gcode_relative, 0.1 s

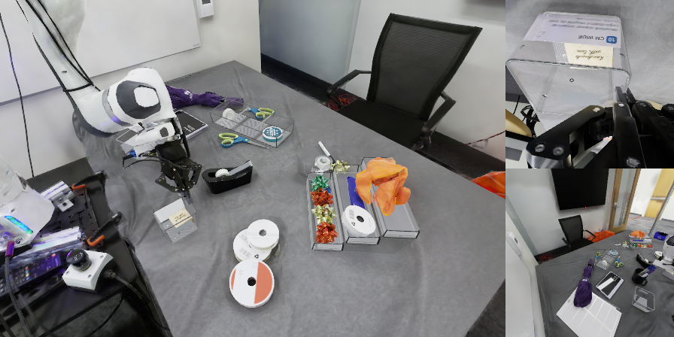R 379 -208 80, -10 -58 -81, 99 1 -13, 3. Camera 268 -724 632, 39 62 -68, 82 -57 -6

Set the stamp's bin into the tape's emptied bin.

G91 G1 X5.3 Y-3.5 Z7.7 A0.1 B-0.1 C0.0 S0.0
